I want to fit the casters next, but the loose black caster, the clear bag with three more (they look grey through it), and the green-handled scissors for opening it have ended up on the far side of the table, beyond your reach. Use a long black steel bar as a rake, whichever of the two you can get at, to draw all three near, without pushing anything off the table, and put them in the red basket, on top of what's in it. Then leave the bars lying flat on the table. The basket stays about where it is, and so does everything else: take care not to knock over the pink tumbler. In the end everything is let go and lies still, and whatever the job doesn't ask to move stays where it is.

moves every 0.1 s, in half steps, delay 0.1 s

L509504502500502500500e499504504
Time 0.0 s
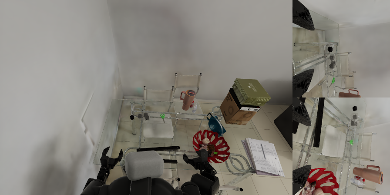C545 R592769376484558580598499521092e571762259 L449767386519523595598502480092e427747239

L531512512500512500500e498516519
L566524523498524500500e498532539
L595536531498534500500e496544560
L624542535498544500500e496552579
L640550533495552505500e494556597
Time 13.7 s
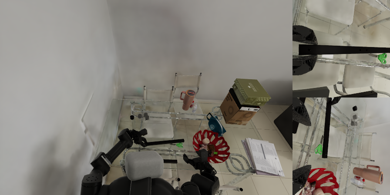C545 R592769376484558580598499521092e571762259 L511820416558581506510500400025e434747338

hold
hold
L480492494500494500490
L463482489500486500490
L445482483500480500490
L441486480500478500490
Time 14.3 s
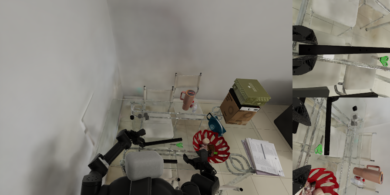C545 R592769376484558580598499521092e571762259 L504818414556582510519500402025e429749334

L437492475502474498490
L437494473502472498490
L438498468500472498490
L439496472500472500490
L436496471502470500490
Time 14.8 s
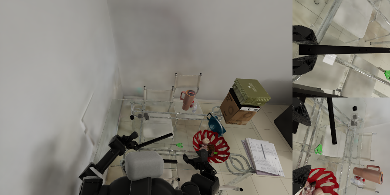C545 R592769376484558580598499521092e571762259 L489818408553582523540500408025e419754321

L436496471502470500490
L436498469500468498490
L437496473500466498490
L437496473502466498490
L439496474502466498490
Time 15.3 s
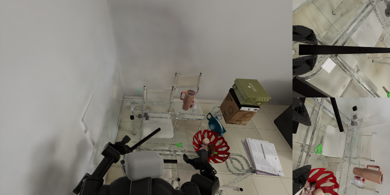C545 R592769376484558580598499521092e571762259 L471817400543582538567500425025e416760303

L435498475500466500490
L434498479500464500490
L433496484502464500490
L432496486502464498490
L429496495500464498490
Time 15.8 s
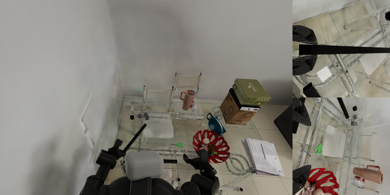C545 R592769376484558580598499521092e571762259 L454818395529582550586500450025e422763290

L429496503500464500490
L433496522502466500490
L440498533502470500490
L452496553502478500490
L464496563502484500490
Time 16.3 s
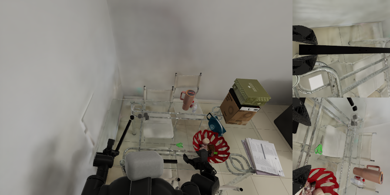C545 R592769376484558580598499521092e571762259 L438818400515582556597500475025e429765291

L479494572502490500490
L485494575e490490570
L492494577e485484573
L492494577
L498494576500502500490
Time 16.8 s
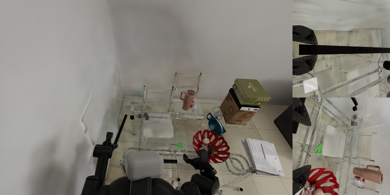C545 R592769376484558580598499521092e571762259 L434818417512582556598500479025e429763306

L504494577500504500490
L504494577502506502490
L508494576502506500490
L508496574500506500490
L506494576500506500490
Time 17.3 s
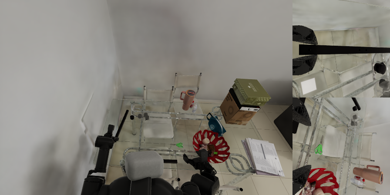C545 R592769376484558580598499521092e571762259 L435818435514582556597500476025e429756323

L510494576500508500490e490454570
L510494576502508500490e492448569
L508494574502510502490
L511494571500512502490
L523494559500518502490
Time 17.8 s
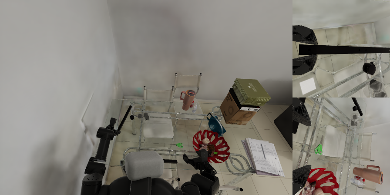C545 R592769376484558580598499521092e571762259 L437818451519581555595499469025e429746337

L531494549500522502490
L534496525500522500490
L530496508500520500490
L532498495500520502490
L532498489500522502490
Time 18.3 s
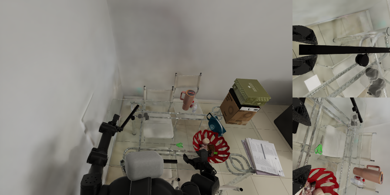C545 R592769376484558580598499521092e571762259 L446818458529582550587499451025e431737347

L541496483500524500490
L544498476500524502490
L548498473500524502490
L551500471500524500490e481512486
L550500467502522500490e478512482
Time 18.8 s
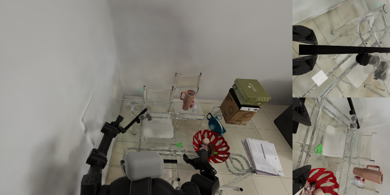C545 R592769376484558580598499521092e571762259 L456817453538582544577499436025e430739345

L545500464502522502490
L550502457500522502490
L554500454500520500490
L551500450500518500490
L548500445500518500490
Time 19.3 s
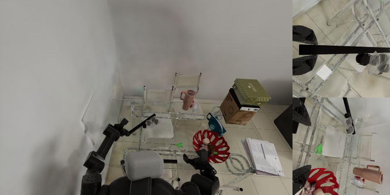C545 R592769376484558580598499521092e571762259 L467817443544582537565500424025e425743340

L546500439500516500490
L544500437500514500490
L540500436500512500490
L537500435500512500490
L535500433502510500490
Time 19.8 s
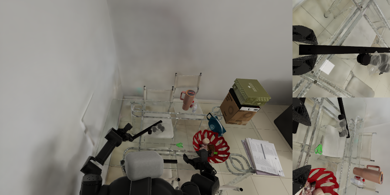C545 R592769376484558580598499521092e571762259 L478817427548582531555500416025e421749331

L534500431502508498490
L534500429500508498490
L531498432
L528498439
L525500446
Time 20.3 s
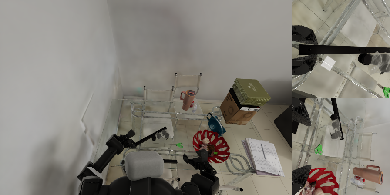C545 R592769376484558580598499521092e571762259 L485817411550582529551500414025e418753322

L517498464
L510498490500494500490
L508498509500486500490
L510500518502476500490
L512500520502472498490
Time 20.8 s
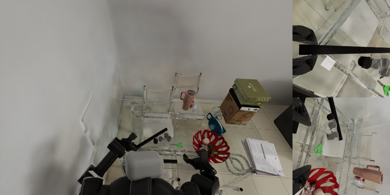C545 R592769376484558580598499521092e571762259 L487818409546582534559500419025e421757318

L511500512500480498490
L509500512500484498490
L505502515500482500490
L507504513500482500490
L508504510500486498490
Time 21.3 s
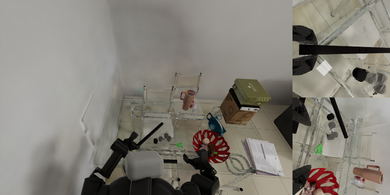C545 R592769376484558580598499521092e571762259 L489818412540582542572500431025e431760316

L506504511500484498490
L503504512500482500490
L506504507500488500490e512502499
L504502501
hold
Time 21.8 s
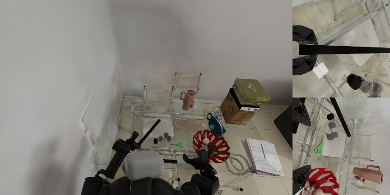C545 R592769376484558580598499521092e571762259 L490819414536581546579499439025e436761315

hold
hold
L498500500500500500531
L498500500500500500531
L498500500500500500528
L500500500500500500512
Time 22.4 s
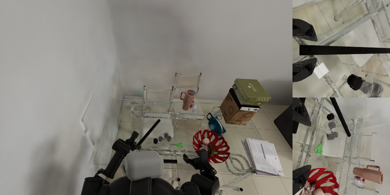C545 R592769376484558580598499521092e571762259 L490819414535582546579500439052e436761316

hold
hold
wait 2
L500478500
L498456500
L491422504
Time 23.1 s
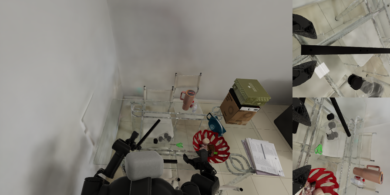C545 R592769376484558580598499521092e571762259 L489817413535582545579499439055e435761316

L480408502
L464402504
L451406500
L458446503e400444548
L451446500e407442542
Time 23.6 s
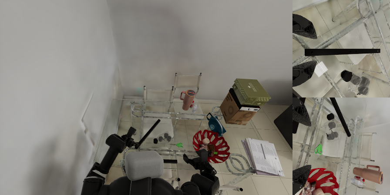C545 R592769376484558580598499521092e571762259 L485800412538581545578499438055e426756322

L435438502e411444531
L446452507e439462519
L468478513
L496500501
hold
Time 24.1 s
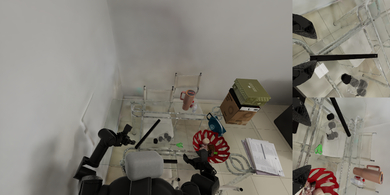C545 R592769376484558580598499521092e572762259 L477792412536581546579500439055e414748327

hold
R496506511497492497475
R493512524492486493475
R490518539487478488480
R490522547487472486491
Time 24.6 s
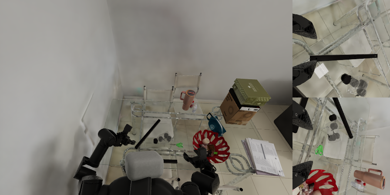C545 R591772380479562575596497529069e580760263 L477792413536581546579500439055e414748327

R494528550486470484500
R494532550485470485500
R496534550485468485500
R498534549485468485500
R501538545483470485500
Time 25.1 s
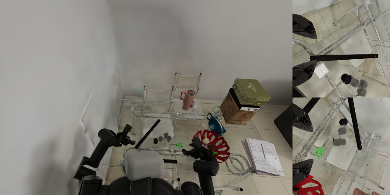C545 R590779391470573561584490553068e599754276 L477792412536582546579500439055e414748327

R501536545484470483500
R505538544484470483500
R505540542485470485500
R507542541485472485500
R508544539483472485500
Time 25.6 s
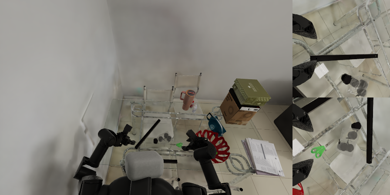C545 R590789402467585541565489575068e610744293 L477792412536582546579500439055e414748327

R510544537484470483500
R514544536484470483500
R513548532485472485500
R513544530485474487500
R506528519490484490500
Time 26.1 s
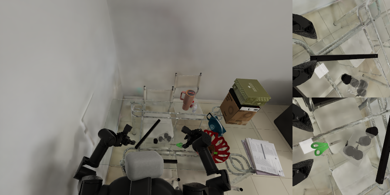C545 R592803410472594518539494592068e609737311 L477792412535582546579500439055e414748327

R507522515492488491500
R504524511492484493500
R504526509492486493500
R506518509494490493500
R504512507495494495500
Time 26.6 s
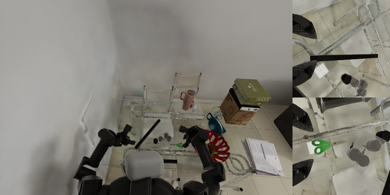C545 R594808413476597510528497596068e605734321 L477792412535582546579500439055e414748327

R501510506495494497500
R501510504498494498500
R503510503497494497500
R503510503497494497500
R501510504497494497500
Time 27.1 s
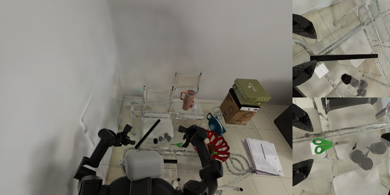C545 R594811414478597506523499597068e603733324 L477792412535582546579500439055e414748327

R502510502
R500504502
hold
hold
hold
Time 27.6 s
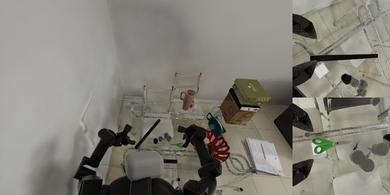C545 R595812414479598504522500598068e602731326 L477792412535582546579500439055e414748327

hold
Re516474507
Re531450512
R510498498e534434517
R507500496e527430521
R519496502e523432520
R533488511503506495500
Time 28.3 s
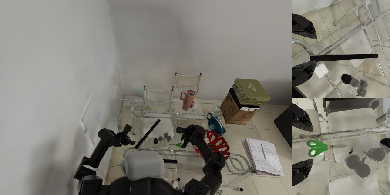C545 R591814412478598502518502598068e606723329 L477792412535582546579500439055e414748327

R532484514503508497500
R520492508504506499500
R511496504
R503500497
R499504494
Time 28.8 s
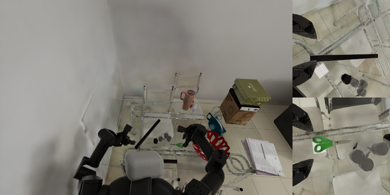C545 R595812415480598504520500598068e608718330 L477792412535582546579500439055e414748327

R501504496
R502502498
hold
hold
hold
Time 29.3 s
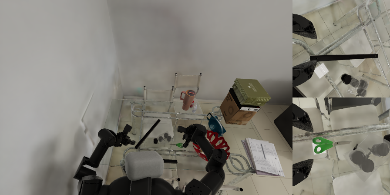C545 R595812414480598504521500598068e608718330 L477792412535582546579500439055e414748327

hold
R498516498
R494530499500502500500
R491540496
R489538496
R493532495498502500500
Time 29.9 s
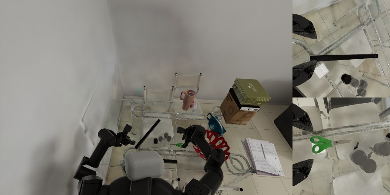C545 R594817415480598505521500598068e606720331 L477792412535582546579500439055e414748327

R495522497
R495518497
R493516497
R493518495
R495516497
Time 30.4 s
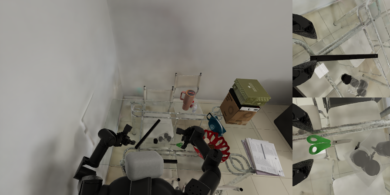C545 R593821415480598505522500597068e603722332 L477792412535582546579500439055e414748327

R497516497
R495516497
R495514497498502500500
R495508497
R497504497
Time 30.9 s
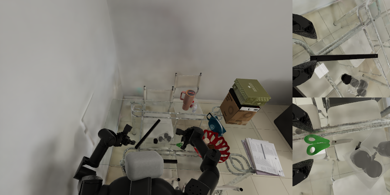C545 R593824415480598504523500597068e602723333 L477792412535582546579500439055e414748327

R497504497
R497504497
R497504497
R498502498
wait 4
R500500500500500500460
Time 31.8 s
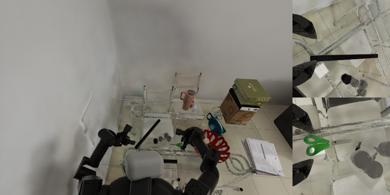C545 R593824414480598504523501597068e601723333 L477792412535582546579500439055e414748327

R500500500500500500460
R500500500500500500460
R500502498500500500460
R500500498500500500460
R500500498500500500460
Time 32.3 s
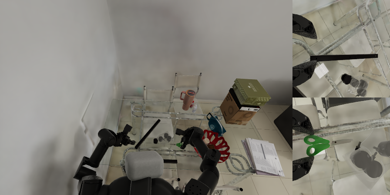C545 R592824414480598504523501597054e602723333 L477792412536582546579500439055e414748327

hold
hold
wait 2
R502478500
R502456500
R504420501502510502490
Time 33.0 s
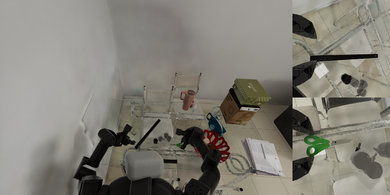C545 R593821413480598503524501597054e605721331 L477792412536582546579500439055e414748327

R505396503502520502490
R515384501502528502490
R516384499504530501490
R533390491504532499490
R544396485502532502490
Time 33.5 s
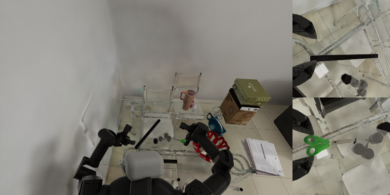C545 R599796410482598509549501587054e616712324 L477792412536582546579500439055e414748327

R551416481502528502490
R553432480504526499490
R553452479502522500490
R553464480502520502490
R557478478502522502490
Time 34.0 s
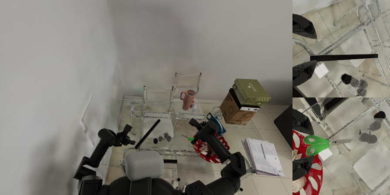C545 R613782404484598513567501574054e623705315 L477792412536582546579500439055e414748327

R558486475502522500490
R559498471502520500490
R558504473502520500490
R559514471500522500490
R556520474500522500490
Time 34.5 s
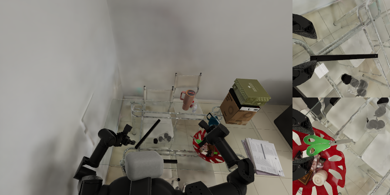C545 R627782397487598517580500560054e627703308 L477792412536582546579500439055e414748327

R556530474500522500490
R552534477500522500490
R548542477500522500490
R544546478500522500490
R539552481500522500490
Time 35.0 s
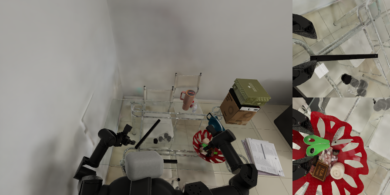C545 R640792390491598519590500543054e628705304 L477792412535582546579500439055e414748327

R534552485500522500490
R515532493500512502490
R509530496500508502490
R510534500502510500490
R509538496500510500490
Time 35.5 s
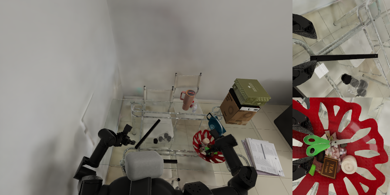C545 R646802387494598520595500531054e628708304 L477792412536582546579500439055e414748327

R502524500
R500518502
R501516504
R501516504
R500514502
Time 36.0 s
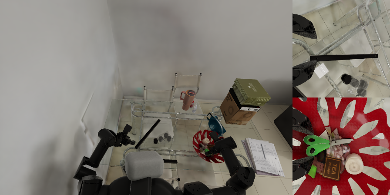C545 R647808387494598520596500529054e627711305 L477792412535582546579500439055e414748327

R500514502
R500512502
R500512502
R500510502
R500508502
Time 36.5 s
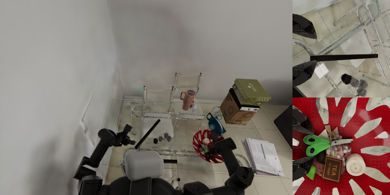C545 R647810387493598520596501529054e626712305 L477792412536582546579500439055e414748327

R501504504
hold
hold
R499498504
R499498504
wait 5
R498500500500500500518
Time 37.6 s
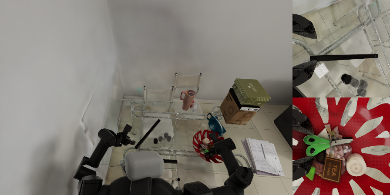C545 R647811387494598520596500529054e626713305 L477792412536582546579500439055e414748327

R498500500500500500518
R500500500500500500516
R500500500500500500508
hold
hold
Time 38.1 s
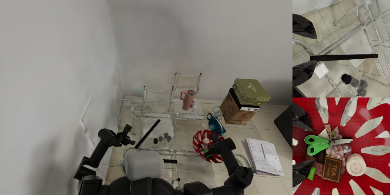C545 R647811387494598520596500529071e626712305 L477792412536582546579500439055e414748327

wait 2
R496474501
R492448502
R474416514505496503500
R457404519509492504500
R442414527509488504500
